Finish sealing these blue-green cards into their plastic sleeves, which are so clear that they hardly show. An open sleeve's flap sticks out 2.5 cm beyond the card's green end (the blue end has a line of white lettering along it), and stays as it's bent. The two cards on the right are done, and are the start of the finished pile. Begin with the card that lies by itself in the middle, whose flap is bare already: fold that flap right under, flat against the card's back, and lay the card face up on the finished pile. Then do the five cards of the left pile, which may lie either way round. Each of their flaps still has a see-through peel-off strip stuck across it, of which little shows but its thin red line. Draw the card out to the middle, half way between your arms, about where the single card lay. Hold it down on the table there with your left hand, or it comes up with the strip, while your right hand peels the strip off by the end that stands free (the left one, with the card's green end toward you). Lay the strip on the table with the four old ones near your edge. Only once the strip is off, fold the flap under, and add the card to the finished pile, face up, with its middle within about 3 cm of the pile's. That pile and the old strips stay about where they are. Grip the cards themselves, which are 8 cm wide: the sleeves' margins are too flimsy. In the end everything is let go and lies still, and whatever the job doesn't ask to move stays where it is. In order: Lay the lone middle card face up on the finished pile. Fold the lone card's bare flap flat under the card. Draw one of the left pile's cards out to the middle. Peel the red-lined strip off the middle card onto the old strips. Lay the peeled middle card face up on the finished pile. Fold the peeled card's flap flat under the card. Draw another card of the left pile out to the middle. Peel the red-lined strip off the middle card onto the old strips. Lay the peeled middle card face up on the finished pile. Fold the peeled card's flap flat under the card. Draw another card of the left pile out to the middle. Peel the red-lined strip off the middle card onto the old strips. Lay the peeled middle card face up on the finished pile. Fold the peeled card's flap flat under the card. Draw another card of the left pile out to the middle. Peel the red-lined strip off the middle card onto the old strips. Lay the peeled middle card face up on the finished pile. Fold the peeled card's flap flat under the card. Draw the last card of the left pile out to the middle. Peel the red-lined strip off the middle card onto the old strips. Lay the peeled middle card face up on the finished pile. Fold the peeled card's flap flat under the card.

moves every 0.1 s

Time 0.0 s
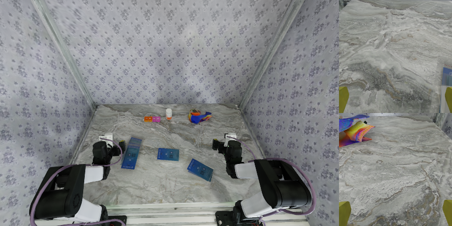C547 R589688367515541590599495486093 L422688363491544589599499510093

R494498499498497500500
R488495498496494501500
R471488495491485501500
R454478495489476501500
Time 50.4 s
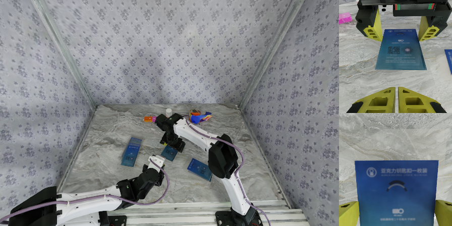C547 R510686352503600509589501455075 L495676326538544581590501457000

R500504500 L514501516
R500504500 L514504511501504499500
R500504500 L511514504501505499500
R500504500 L509522501501504500500
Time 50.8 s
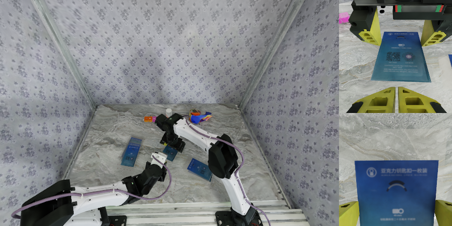C547 R510686352503600509589501455075 L497678331537544581591500459000

R500503500 L506526500501504500500
R500503500 L502529498500504501500
L502521499501504500500
L504513502501504500500
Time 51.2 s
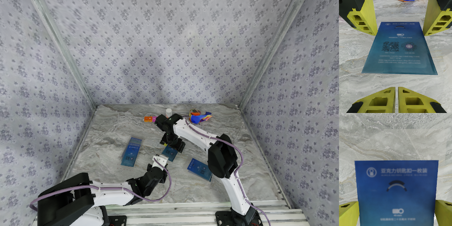C547 R510687352504600508589500455075 L498686332538544581591500458000

L507507508501504500500
L509505513500504501500
L510504512500504501500
L512499511501504501500
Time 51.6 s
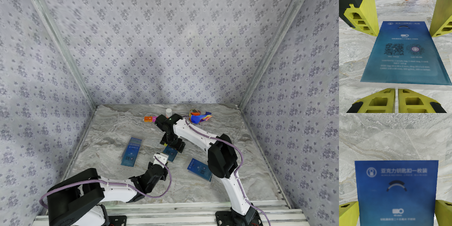C547 R510687352504600508589500455075 L499688335537545582591500459000

L511498505501505500500
L509497503501505500500
R498500499 L508497502501504500500
R498500499 L508497502501504500500
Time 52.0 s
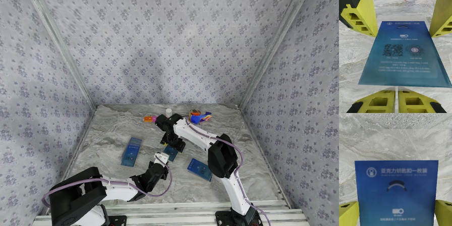C547 R511687353504600508589500454075 L499689336537545581591500458000

R498500499 L507497501501504500500
R498500499 L507497501501504500500
R498499499 L507496501501504500500
R498499499 L506496502501503499500
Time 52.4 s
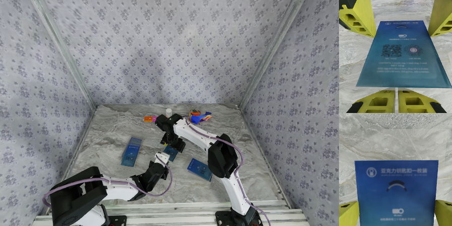C547 R511687353504600508589500454075 L500689336538545581590501457000

L505496501
L504496501
L504496500
L503496500
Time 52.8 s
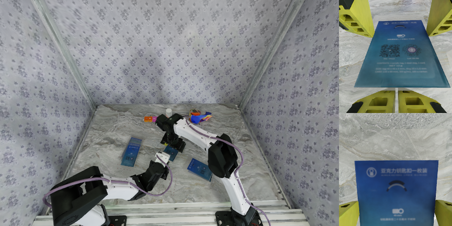C547 R511687353505600508589500454075 L500689336539546580590501456000

L502496501
L502496501
L502496501
L502496501
L502496501
L502497501
L502497501
L502497501
L502497500
L501497500
L501497501
L501497501
R500499502 L499497497
R501499504 L497497493
R504497509 L492497488
R507495513500499500490 L487498483499499500500
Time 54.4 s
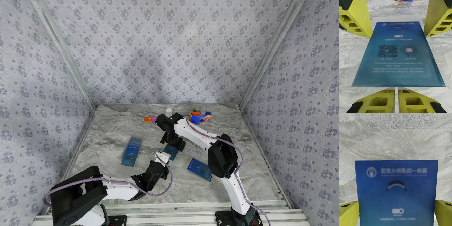C547 R511686354503599510589501455075 L501687336541543580589500455000

R513495509500493499490 L474500487491497505514
R519497502499486497490 L461507494482494511509
R531500489500472496490 L440516506466491519528
R538496480503461497490 L422528512451489528520
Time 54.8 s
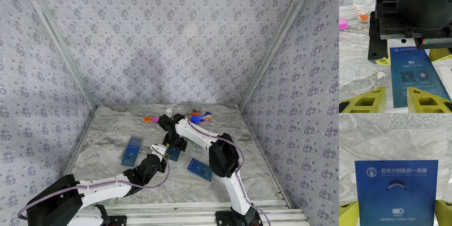C547 R516690351506600505595496470075 L496675342538545580591494460023

R543486475507448501490 L407542509436489533540
R540475479512439507490 L397552499423490535534
R539477481513433509490 L388558496413490534540
R539483481512430509490 L380560492405490533526
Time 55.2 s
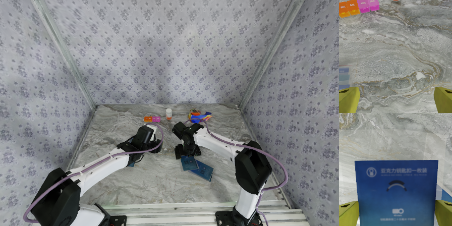C547 R529688340500600508599498517075 L482673356524570568596496471071

R535488482511432508490 L383560483406491529522
R532491482510435508490 L388556474408491524511
R522493487509446507490 L404555461418493519505
R516496490508456507490 L422553449428495515500
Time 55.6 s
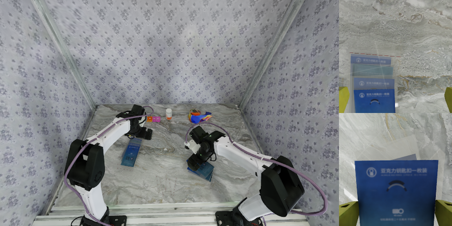C547 R543687331488599509569502573075 L459683371504596528599500484092

R506503497507471505490 L444544437440498511500
R503510499506482504490 L468532427453500508500
R499511503505490504490 L487515425464503505500
R499510505505495504490 L496506436471503504500
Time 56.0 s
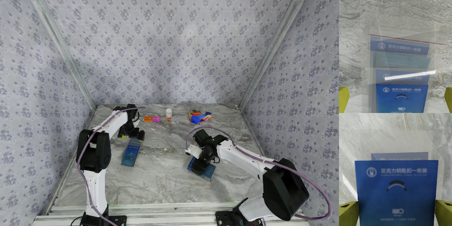C547 R544691329485599507554502584075 L449691368500600503599500487092

R498504507505497504490 L494506443474502504500
R499502506504499503490 L493506445476502504500
R500500505503499503490 L493506447476502504500
R501500504502500503490 L493506449477501504500
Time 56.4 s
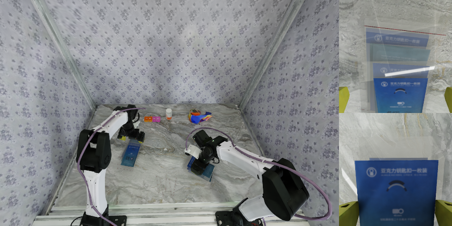C547 R543692330483598509552501585075 L449692366500600500599500486092

R502500502 L493505452479501504500
R502500502 L493504458481500504500
R501499502 L494501466484500503500
R500497502 L495498474488500503500
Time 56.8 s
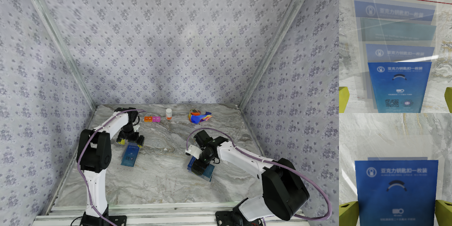C547 R544692330482598509552502585075 L448693359498599489599500485092

R500497502 L496498479490500502500
R500497501 L497499484493500502500
R500497500 L497499488495500502500
R500497500 L498500493497500501500
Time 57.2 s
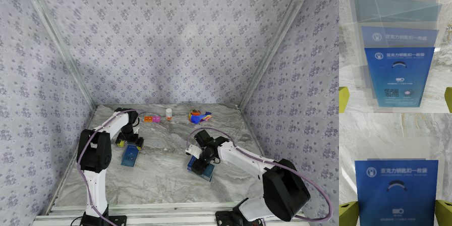C547 R544692331481598510552502585075 L448693355497599484599500485092

L498500496
hold
hold
hold
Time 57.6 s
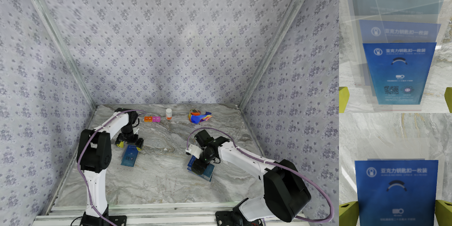C547 R544692331481598510552501585075 L448693354497598481599500485092

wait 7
R500503500 L501502502
R500506500 L501505502
R500513499 L502512502502499500500
R500519500 L503519504503499500500
R500519501 L504519505504499499500
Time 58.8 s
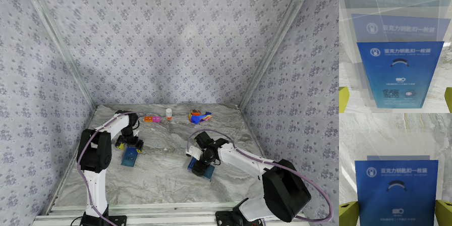C547 R545694330481598510552502585075 L447696352497598480599500485092

R499517503 L505516509505498499500
R498514503 L505512510504498499500
R498513503 L504510510504499500500
R499513502 L504508508503499500500
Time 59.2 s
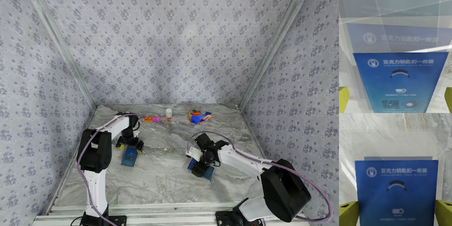C547 R544697330480597511552501585075 L448699353497598482599500485092

R499513501 L503508506
R500512501 L503507505
R499510501 L503506504
R499509501 L503506504
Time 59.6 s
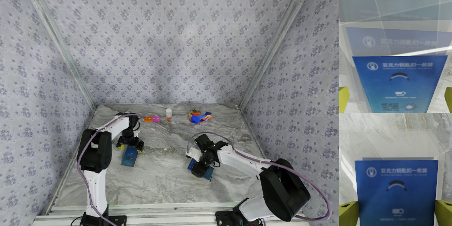C547 R544698330480597512552501585075 L448699353497599483599500484092

R500509501 L503506503
R500509500 L502506503
R500507500 L501504502
R500504500 L500502501
